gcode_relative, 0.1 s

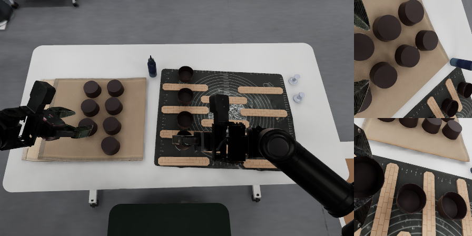R 396 -44 71, 31 48 -82, 16 -88 -45, 61. L 456 283 91, 42 -43 -80, -61 -79 11, 79. Camera 152 -1 854, 38 -3 -93, -2 -100 2

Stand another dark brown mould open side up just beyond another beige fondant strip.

T1 G91 G1 X-0.9 Y-2.2 Z-6.1 A-3.5 B-1.8 C0.8 S50.5
T2 G91 G1 X0.2 Y4.2 Z-5.0 A3.3 B0.2 C0.0 S79.6
